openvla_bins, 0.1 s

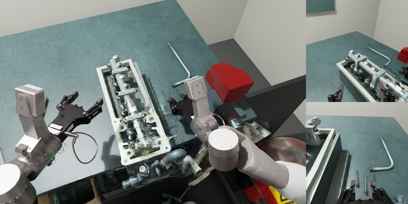R 78 -16 723, -36 -49 79, 92 -33 21, 28. L -175 -8 580, 36 -64 68, 93 25 -26, 70. Camera 689, 0 -53 -85

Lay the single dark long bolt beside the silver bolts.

done
